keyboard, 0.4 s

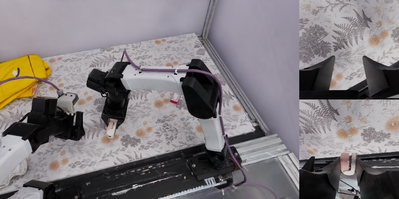R -140 685 378, -18 98 4, 98 18 -11, 31. L -283 696 357, 21 78 59, 96 -7 -25, 61. Camera 795, 0 81 58, 100 0 0

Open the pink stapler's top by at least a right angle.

R> d2 r4 w19 i6 e6 j13 x7 L> d26 r16 w30 i10 e12 l5 x3
